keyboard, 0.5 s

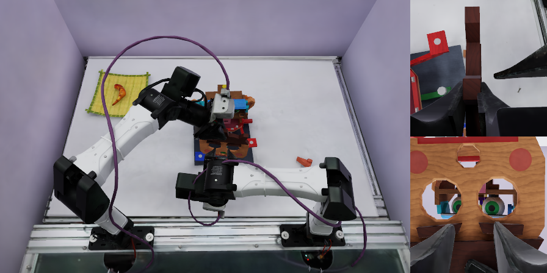R 57 747 359, 11 71 70, -99 2 13, 34. L 60 694 396, 87 48 -12, -14 0 -99, 12. Camera 954, 1 87 49, 100 -1 0

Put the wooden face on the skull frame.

L> x12
